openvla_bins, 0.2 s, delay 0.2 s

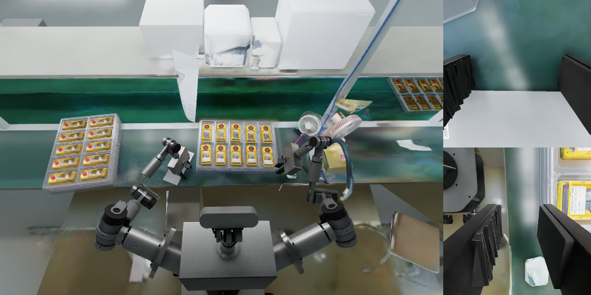R 313 119 1302, -36 49 79, 2 -85 53, 30. L -214 146 1439, 22 60 77, -37 78 -50, 71. Camera 1315, 1 -53 -85

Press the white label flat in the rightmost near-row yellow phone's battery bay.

128 128 128 128 128 128 104 124 123 130 128 130 131 254
